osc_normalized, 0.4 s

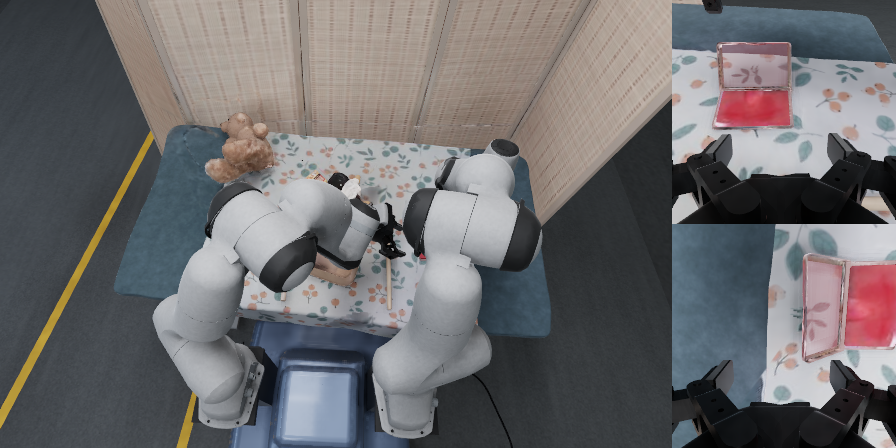R 491 -474 134, 0 -9 -100, -2 100 -9, 85. L 398 -243 99, 1 -76 -65, -100 -2 0, 85. Camera -153 -41 1196, 48 1 -88, 4 -100 1

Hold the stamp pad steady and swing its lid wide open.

[0.001, 0.002, 0.000, 0.000, 0.000, 0.000, -1.00, -0.003, -0.001, 0.000, 0.000, 0.000, 0.000, -0.99]
